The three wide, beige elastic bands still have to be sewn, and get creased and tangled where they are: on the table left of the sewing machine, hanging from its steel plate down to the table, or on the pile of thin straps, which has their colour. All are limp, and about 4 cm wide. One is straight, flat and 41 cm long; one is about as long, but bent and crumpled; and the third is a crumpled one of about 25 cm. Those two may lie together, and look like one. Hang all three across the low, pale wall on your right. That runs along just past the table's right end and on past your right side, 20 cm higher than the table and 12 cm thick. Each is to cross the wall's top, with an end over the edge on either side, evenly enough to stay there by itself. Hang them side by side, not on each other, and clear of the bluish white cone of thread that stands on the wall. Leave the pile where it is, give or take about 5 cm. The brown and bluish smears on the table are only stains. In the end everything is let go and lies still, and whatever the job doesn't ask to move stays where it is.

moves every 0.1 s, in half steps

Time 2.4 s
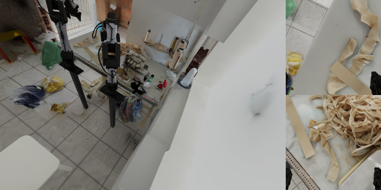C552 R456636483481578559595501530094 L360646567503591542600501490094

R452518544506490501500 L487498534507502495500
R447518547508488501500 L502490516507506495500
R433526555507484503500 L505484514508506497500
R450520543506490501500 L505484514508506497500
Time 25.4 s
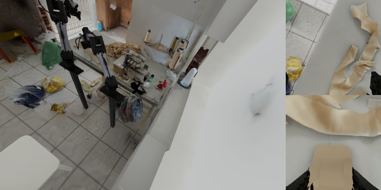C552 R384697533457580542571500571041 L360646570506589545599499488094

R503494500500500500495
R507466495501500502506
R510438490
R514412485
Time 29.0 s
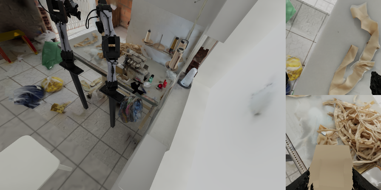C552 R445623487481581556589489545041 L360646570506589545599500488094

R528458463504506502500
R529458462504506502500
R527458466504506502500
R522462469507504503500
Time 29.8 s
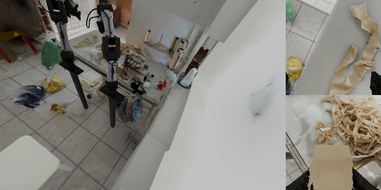C552 R448621485483582555589490543041 L360646570506589545599500488094

R512466479507502503500
R507476485507502503500
R503492493
R498506501
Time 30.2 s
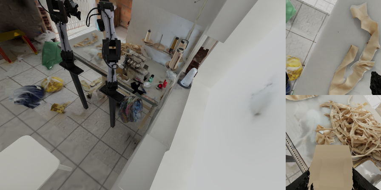C552 R449616482482579559590489542041 L360646570506589545599500488094

R498512504
R499512506
R498512504
R498512504
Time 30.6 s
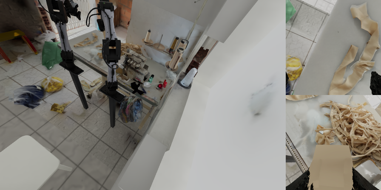C552 R449616482482579559590489542041 L360646570506589545599500488094

R498512504
R498510504
R499506506
R499502506
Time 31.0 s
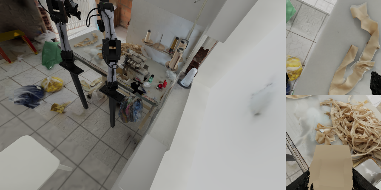C552 R449617482482579558590489542041 L360646570506589545599500488094

R499502506
R499500506
R499502506
R499500506
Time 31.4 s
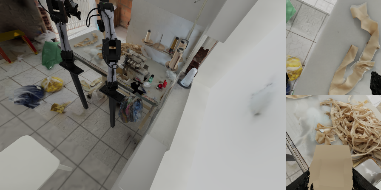C552 R449617482482579558590489542041 L360646570506589545599500488094

R498500504
R498500504
hold
R500498503
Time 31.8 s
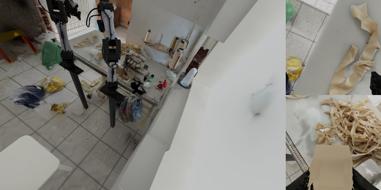C552 R449618482482580558590489542041 L360646570506589545599500488094

hold
hold
hold
hold
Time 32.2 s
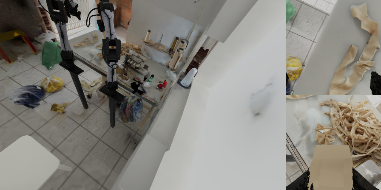C552 R449617482482579558590489542041 L360646570506589545599500488094

hold
hold
hold
hold
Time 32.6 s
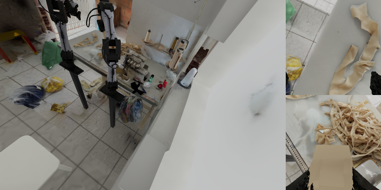C552 R449617482482579558590489542041 L360646570506589545599500488094

hold
R521490481506508505500
R541480461513516511500
R551468447518522514500
R557442435527526520500
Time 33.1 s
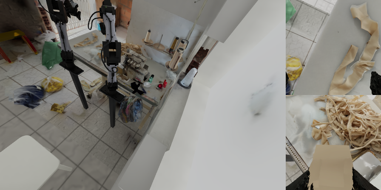C552 R455619478485578561593491535041 L360646570506589545599500488094

R557436435531528520500
R551450444525526519500
R552462449522528517500
R557468450519530516500
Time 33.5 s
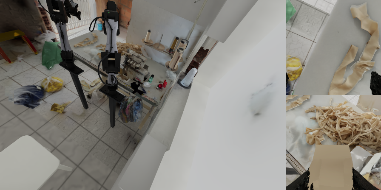C552 R465613469490569571598494519041 L360646570506589545599500488094

R557472450516530513500
R561470444517532510500
R562474442516534508500
R558482447513532508500
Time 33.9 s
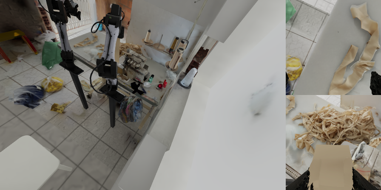C552 R476610462501564577600497501041 L360646570506589545599500488094

R562486446509536506500
R564490445506538505500
R551494451502532503500
R554500445500534503500
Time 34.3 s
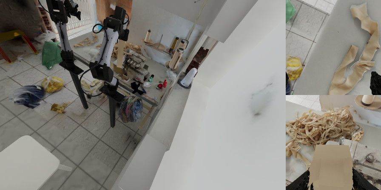C552 R486607456515560579598499481041 L360646570506589545599500488094

R559504441500538503500
R547504449500532503500
R545504446500534503500
R550504443500536503500
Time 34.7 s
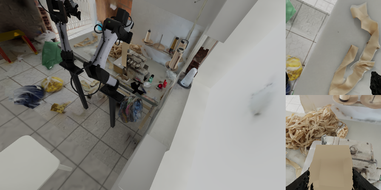C552 R496607450530559575593499463041 L360646570506589545599500488094

R567506435500548503500
R567506433500550503500
R561504434500546503500
R564504435500548503500
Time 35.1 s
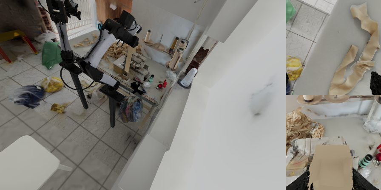C552 R510607441551559563578500437041 L360646570506589545599500488094

R563504436500546503500
R559504441501544502500
R537502459501530502500
R541502464501530502500
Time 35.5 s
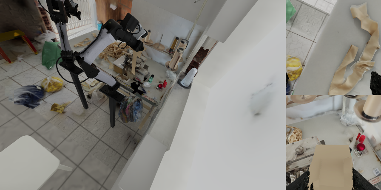C552 R519608432563560549562500421041 L360646570506589545599500488094

R553498460503534500500
R551496464502532499500
R557496462503534498500
R561494462504536495500
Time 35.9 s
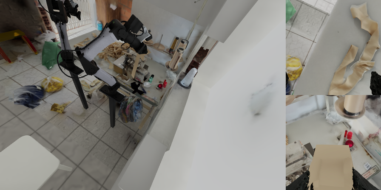C552 R528609426570561537547500412041 L360646570506589545599500488094

R556492461504532495500
R560492457504534495500
R566492455505536494500
R560492457505534494500
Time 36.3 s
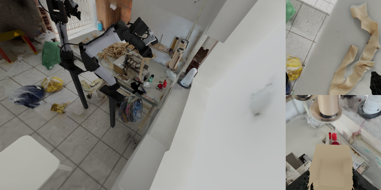C552 R538611419575562523529500404041 L360646570506589545599500488094

R564492455504534492500
R566492451504536492500
R566494451503534493500
R566492448503536493500
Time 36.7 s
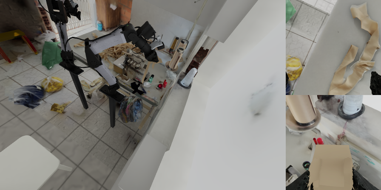C552 R548613412577563509512499401041 L360646570506589545599500488094

R570492446503536490500
R570490443503536490500
R573486441502536489500
R573484441502534489500
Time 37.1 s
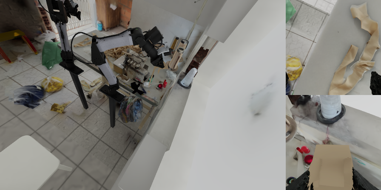C552 R559617403577564495495498400041 L360646570506589545599500488094

R576480441502534486500
R555468456502526486500
R556462458503524483500
R561460454503524483500
